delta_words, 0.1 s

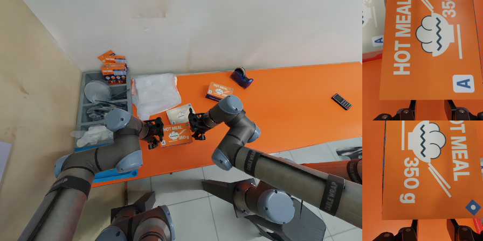R 119 674 212, -33 94 -7, -18 1 98, 41. L -68 672 175, 33 94 6, 19 0 -98, 40. Camera 777, 8 92 39, 100 -9 0

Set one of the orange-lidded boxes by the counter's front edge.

R left 9 down 4 near 15 tipaway 0 close 1 L left 6 down 5 near 14 tipaway 0 open 1
